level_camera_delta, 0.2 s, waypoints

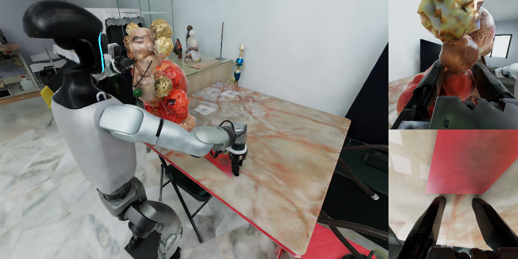R 171 519 472, 12 99 -7, 45 1 89, 44. L -234 183 757, 87 -36 -33, -36 -3 -93, 43. Camera 854, 0 58 82, 100 0 0

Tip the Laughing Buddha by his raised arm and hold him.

R495499501500499501501 L496497507500496499482
